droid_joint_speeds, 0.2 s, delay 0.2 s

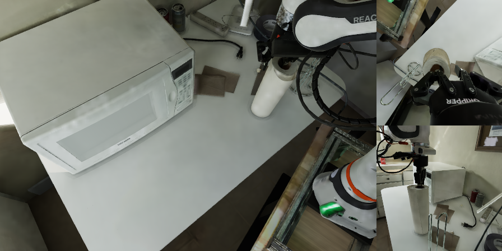R joints 0 -23 -20 -149 -10 128 41, 381 -137 272, 0 0 -100, 81 59 0, 45. Camera 277 420 864, 28 -35 -89, -79 -61 0

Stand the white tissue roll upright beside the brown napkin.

[0.00, -0.02, 0.00, 0.01, 0.00, -0.03, 0.00, 0.49]
